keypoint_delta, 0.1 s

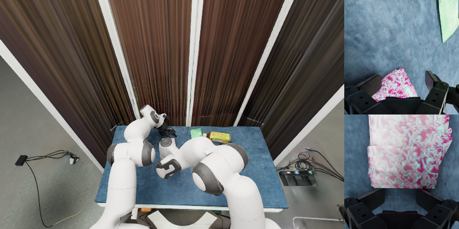R -50 1164 505, 0 100 -4, 100 0 -3, 54. L -25 1138 749, 59 77 -24, 71 -63 -30, 70. Camera 1162, -2 76 65, 100 2 0

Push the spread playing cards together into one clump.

R503504520492498493501501494 L500500500500500500500500500
